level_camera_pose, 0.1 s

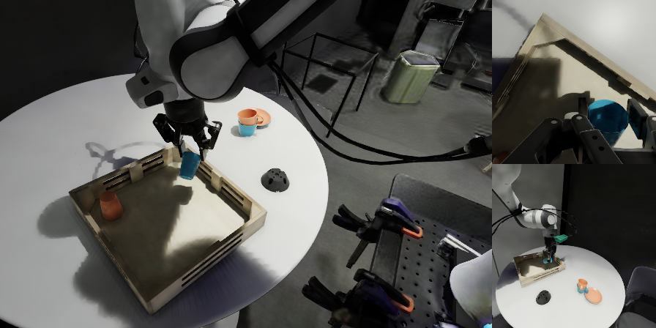R -73 439 497, 10 99 8, 97 -8 -21, 40. Camera 542, 7 68 73, 100 -10 0
R482610374510599508597492479040

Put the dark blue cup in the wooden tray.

R479618366503599490598495479001
